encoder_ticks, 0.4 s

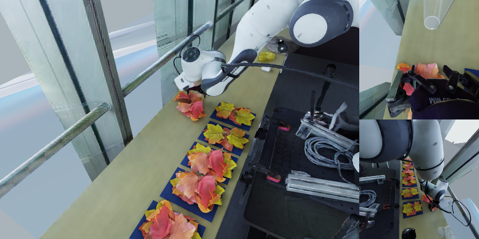R joints -5 62 -7 -79 -38 147 -75, 718 -199 19, 10 -47 -88, -99 -16 -2, 90. Camera 345 637 682, 37 -64 -68, -87 -50 0
1991,2758,1971,1149,1612,3721,1192,90

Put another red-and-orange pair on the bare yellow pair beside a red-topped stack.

1991,2769,1962,1158,1604,3744,1201,90
